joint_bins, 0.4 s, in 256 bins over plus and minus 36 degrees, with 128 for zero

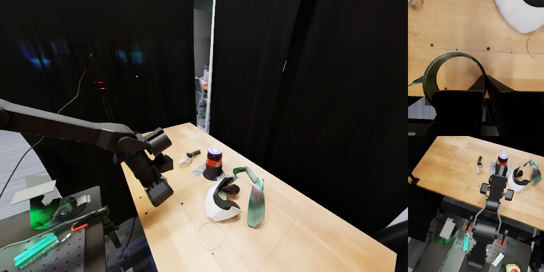R joints 8 107 75 -42 4 1, 397 46 90, 28 -2 -96, 11 -99 6, 2. Camera 332 -320 501, 48 74 -47, 85 -53 3

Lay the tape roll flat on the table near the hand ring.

139 192 196 141 138 126 0
